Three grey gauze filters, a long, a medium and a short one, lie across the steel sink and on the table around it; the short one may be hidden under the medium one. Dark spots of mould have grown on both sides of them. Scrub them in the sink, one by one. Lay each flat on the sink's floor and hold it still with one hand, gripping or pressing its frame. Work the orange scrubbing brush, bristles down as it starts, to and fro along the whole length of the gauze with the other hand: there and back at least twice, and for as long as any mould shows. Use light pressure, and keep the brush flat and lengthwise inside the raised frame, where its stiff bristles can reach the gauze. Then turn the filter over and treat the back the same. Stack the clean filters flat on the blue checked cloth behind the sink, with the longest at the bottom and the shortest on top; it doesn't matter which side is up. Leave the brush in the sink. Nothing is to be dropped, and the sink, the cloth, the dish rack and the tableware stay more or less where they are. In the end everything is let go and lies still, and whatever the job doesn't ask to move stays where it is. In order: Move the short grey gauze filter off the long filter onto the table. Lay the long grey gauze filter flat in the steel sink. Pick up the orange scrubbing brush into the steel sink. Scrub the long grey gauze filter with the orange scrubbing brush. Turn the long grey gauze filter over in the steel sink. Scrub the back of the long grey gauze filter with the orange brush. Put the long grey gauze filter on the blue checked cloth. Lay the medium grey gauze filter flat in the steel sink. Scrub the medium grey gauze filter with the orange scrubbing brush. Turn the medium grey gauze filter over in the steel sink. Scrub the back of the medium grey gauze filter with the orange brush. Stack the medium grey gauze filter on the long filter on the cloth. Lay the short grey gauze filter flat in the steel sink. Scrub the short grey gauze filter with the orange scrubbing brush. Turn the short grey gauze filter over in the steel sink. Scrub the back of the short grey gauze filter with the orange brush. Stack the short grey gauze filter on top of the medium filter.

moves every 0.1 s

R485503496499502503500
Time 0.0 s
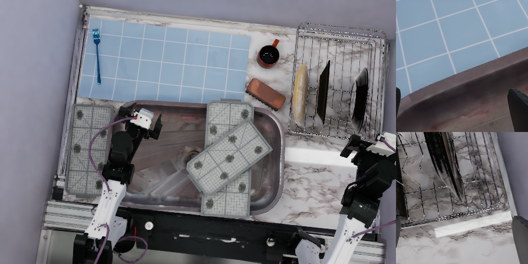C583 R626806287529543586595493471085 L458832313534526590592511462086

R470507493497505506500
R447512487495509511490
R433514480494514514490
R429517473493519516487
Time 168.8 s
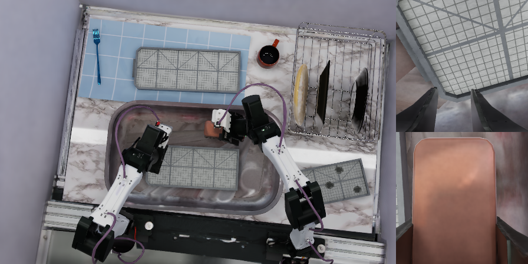C583 R515858299422562504509506599052 L462857268516597517592492462027

R498520502502493505490 L542498479513543482505
R497520502503494506490 L543497480514543482505
R495516501504495506490 L544496480514544481505
R495511503504496506490 L545496480515544481500
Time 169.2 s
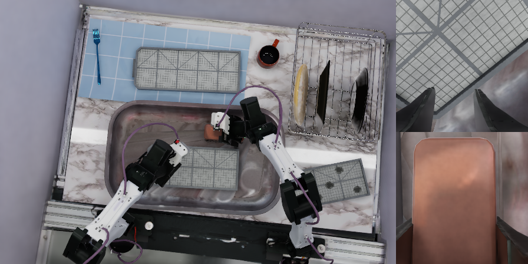C583 R515867298422562500506508600052 L472858261536591518569487429032

R495505504504497506490 L545496479515544480500
R496506505504497505490 L546495478515544480500
R497505501503497504518 L546494478515544480500
R498503498502497503518 L547493477515544480500
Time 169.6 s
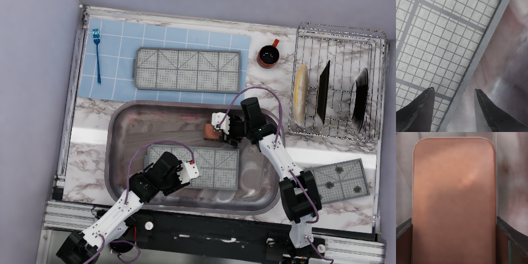C583 R515869299420560501505505600060 L483859254555583511535489407032

R499501497501498502517 L543492479514541480500
R499496499502498502500 L539492480513538481500
R499492501502498503500 L529491487509527485500
R499490501502498503500 L521491492506518489500
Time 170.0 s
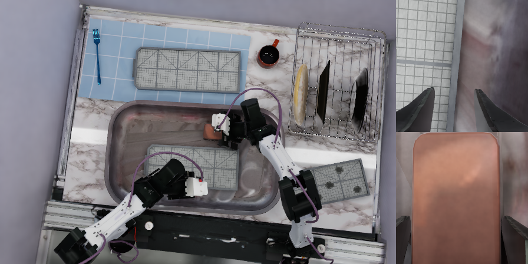C583 R515871298420560501505506600069 L491860250565576501506496400032

R499482501502498502500 L514491496503511492500
R499474501502498502500 L510494496502508494500
R499460501502498502500 L508495495501507495500
R499446502502498503500 L508495495500507495500
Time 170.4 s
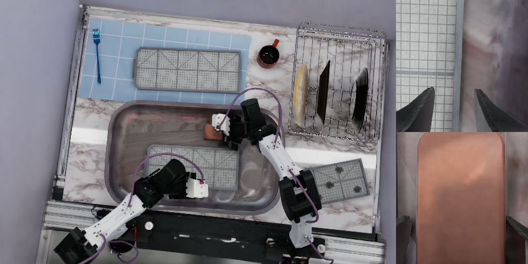C583 R515870298421561500505508600069 L493858250568573500500499400032

R498436504504498503500 L506496495500506496500
R498431503505498504500 L504497496500504497500
R499443500504498503500 L502499498
R500458498503498503500
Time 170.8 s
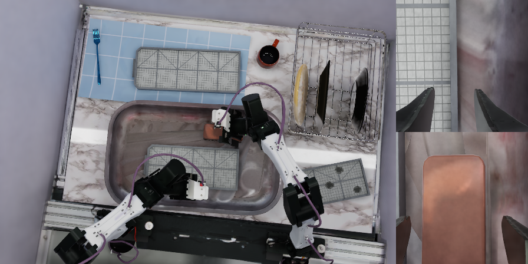C583 R515858300420560501505505600069 L495857249571571497496500400032

R501471496501498502500
R500476496501498502500
R500475498503498503500
R499474500504498503500
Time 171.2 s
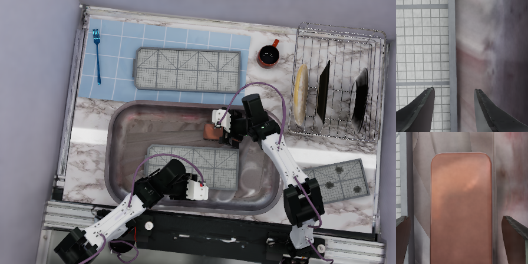C583 R515858298421561499505508600069 L495857249571571496496499400032

R499475501504498503500
R498478502504498503500
R498487501503499503500
R499498499
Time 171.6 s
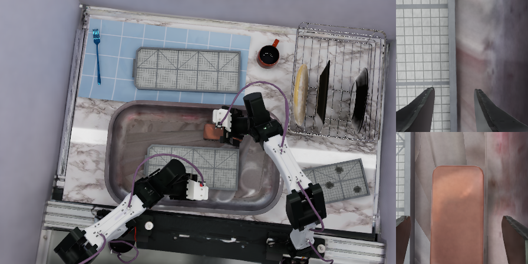C583 R514850299419558501504503600069 L495857249571571496496499400032

R500505498
R501507499
R501507499
R500507499
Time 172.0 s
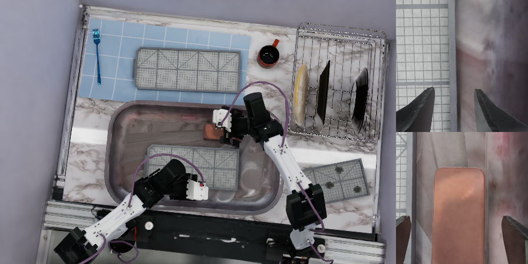C583 R514850299419558501503503600069 L495857249571571496496499400032

R500507499
R500506500
R500504501
R500503501
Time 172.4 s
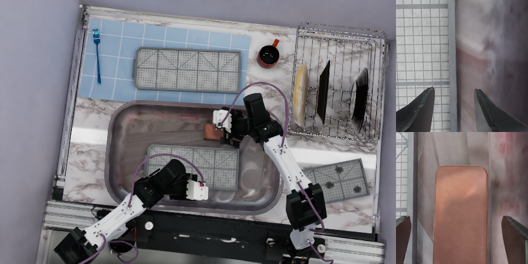C583 R514851298419558501503504600069 L495857249571571496496499400032

R500502501
R500502500
R500502500
R500502500
R501502500
R501502500
R500502500
L499509501
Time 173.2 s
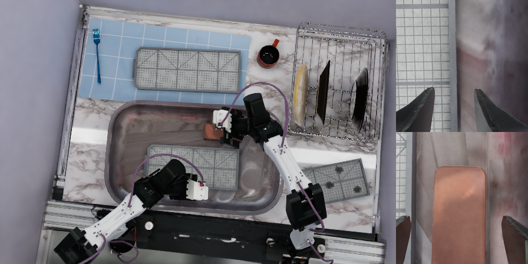C583 R514851299419558501503503600069 L495858249571571497496499400032

L497517502
R501502500 L498524503
R501502500 L500523504
L504517506
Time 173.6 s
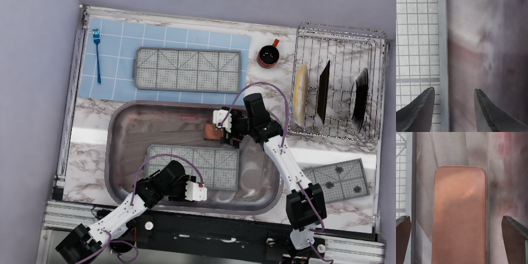C583 R514851299419558501503503600069 L493865247569572495496497400032

L505512507
L505509507502500498500
L504509506
L503507506
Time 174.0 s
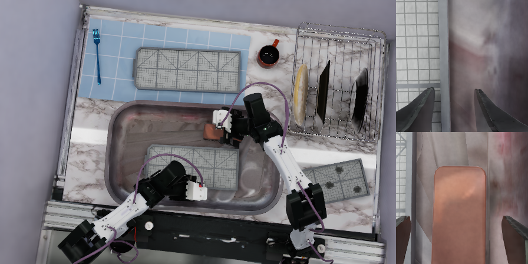C583 R514851299419558501503503600069 L493868248569572495496498400032

L503507505
L503508505
L502509504
L502509504
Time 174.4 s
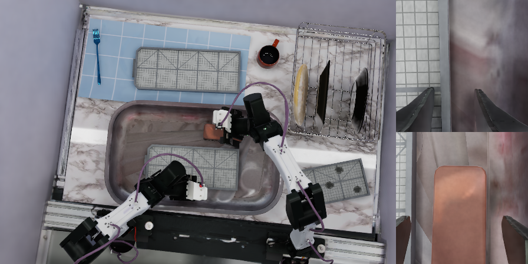C583 R514851298419558501503503600069 L494870248570572496495498400032

L502506504
L500506503
L499505502
L498505501
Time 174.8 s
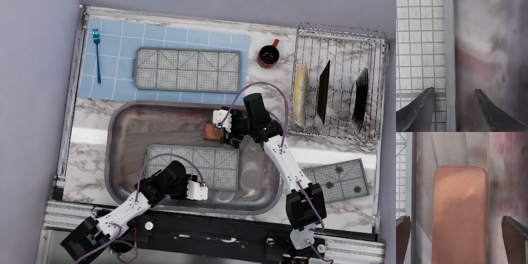C583 R514851298419558501503504600069 L495870249571570497495500400032

L498506501
L498505501
L497505500
L496505499
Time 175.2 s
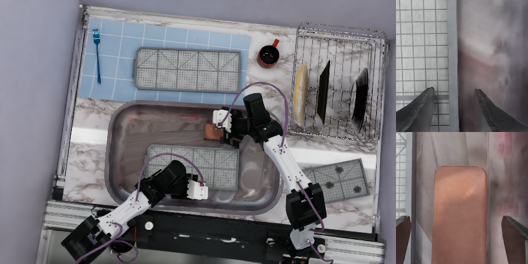C583 R514851298419558501503504600069 L495870249572570497495500400032

L496505499
L496505499
L496505499499500502467
L495505498499500502467
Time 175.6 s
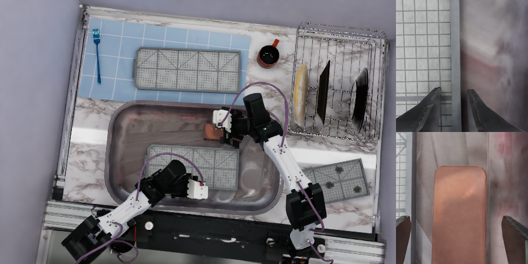C583 R514851298419558501503504600069 L495870250572569497495500400014

L495505497498500503479
L494506497499500503494
L495505497499500503494
L494506497499500503494
R509492498495503503500 L495505497499500503494
R519483496491507507500 L495505497499500503494
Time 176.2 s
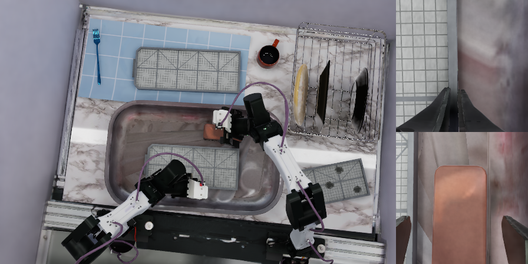C583 R515851298418558501504505600069 L495870250572569497495500400007

R532470493485512513492 L495505497499500503494
R543456491481516519492 L495505497499500503494
R547439489481519523490 L495505497499500503494
R545428487482519526495 L495505497499500503494
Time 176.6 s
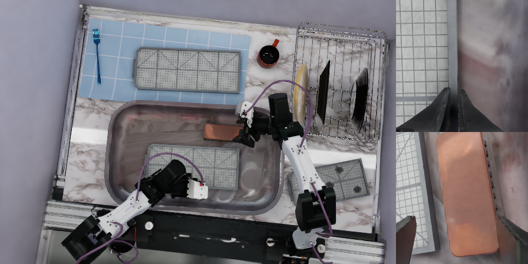C583 R530846298413548507522526594060 L495870250572569497495500400007

R541428484481518527492 L495490498499500503494
R539432484480517527494 L495474499499500503494
R533442485482514524493 L496452501
R528448487484512522500 L499432503
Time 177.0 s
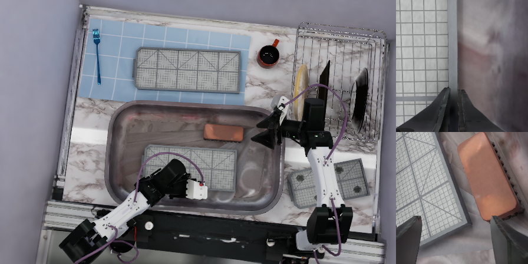C583 R543833296407533518532548582052 L493868249569573495495498400007

R514455489489508517500 L504418507500499497493
R503460491493505514500 L505414508500499495493
R497461493495505513500 L505416510495495492493
R496460495495507513500 L505417511490493489493
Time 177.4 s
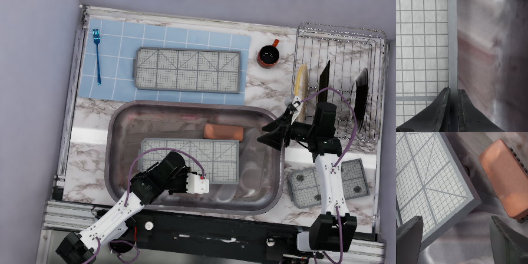C583 R547825294406523524533565568050 L494843254570572499501498400007

R496457496494509514500 L509418517483487482493
R497453498495510514500 L514419521477483477493
R497452500495511514500 L517427522473481472493
R497452501494512514500 L520430522472480469493
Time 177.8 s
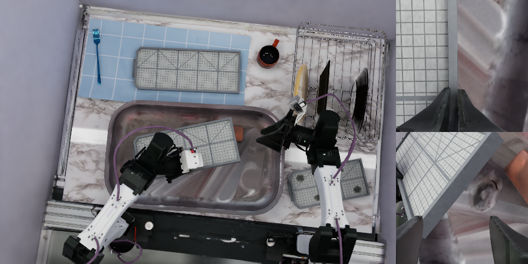C583 R546818292406515531531577556050 L494826264579561503522478405007

R495456502493512514500 L521435521473480467493
R493459504493514513500 L524435524475479465493
R490462505493514513500 L524437526478479464493
R488464505493515513500 L522443526478479464493
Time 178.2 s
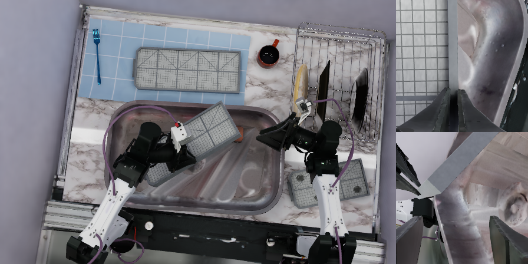C583 R544811292409509540526587541050 L498818272589543513537446424007

R484465505493515513500 L518449524478478465493
R482466505493516513500 L516446524480477465493
R481468506494517513500 L514444524483477465493
R481470507494517513500 L512443527484475465493
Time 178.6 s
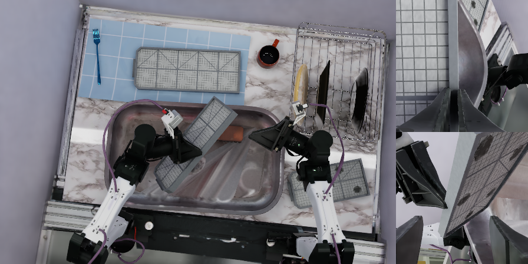C583 R538808292413506548520595525050 L501815278592528527538420454007

R481472508494517513500 L510445529485473466493
R481472509494518513500 L508446530484472466493
R481473509494519514500 L507446530484471466493
R481473508494519514500 L507446528485471466493
